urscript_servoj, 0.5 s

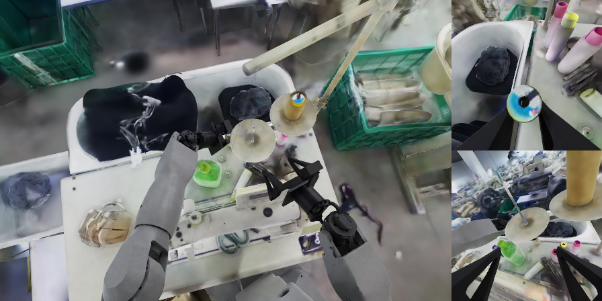R joints 42 9 -7 142 -15 -32 3, 364 -237 337, 93 2 -36, -10 -95 -31, 89. L joints 50 4 -85 -41 26 -2 48, 578 -219 77, -13 -73 -67, -98 19 -1, 34. Camera 329 -40 1041, 21 -14 -97, -55 -83 0
servoj([0.7359, 0.1607, -0.1236, 2.4711, -0.2583, -0.5581, 0.0591]) # right
rq_move(2) # right
servoj([0.8779, 0.0627, -1.4822, -0.7134, 0.4463, -0.0352, 0.8346]) # left
rq_move(158) # left

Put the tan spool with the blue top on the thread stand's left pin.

servoj([0.7407, 0.1618, -0.1180, 2.4682, -0.2545, -0.5500, 0.0585]) # right
servoj([0.9127, 0.1381, -1.4623, -0.8725, 0.4577, 0.0639, 0.8390]) # left
rq_move(178) # left
